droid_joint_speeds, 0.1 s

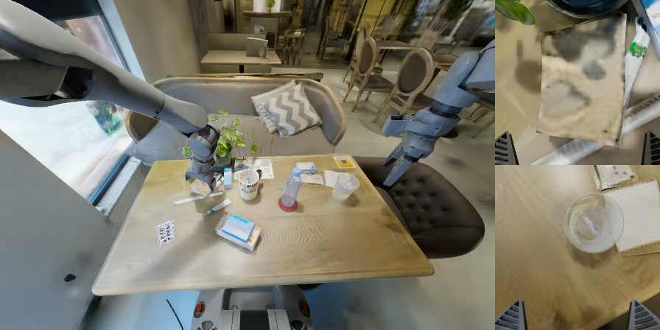R joints 87 -68 -156 -92 33 -37 64, 472 -489 233, 0 0 -100, 88 -48 0, 94. L joints -55 25 141 -92 -147 30 47, 544 233 79, 23 27 -94, -27 -91 -33, 117. Base. Camera 58 23 685, 71 0 -70, -1 -100 0

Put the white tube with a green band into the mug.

[0.00, 0.00, 0.00, 0.00, 0.00, 0.00, 0.00, 0.20, 0.12, -0.07, 0.04, 0.17, 0.08, -0.03, -0.11, 0.01, 0.000, 0.000, 0.00]
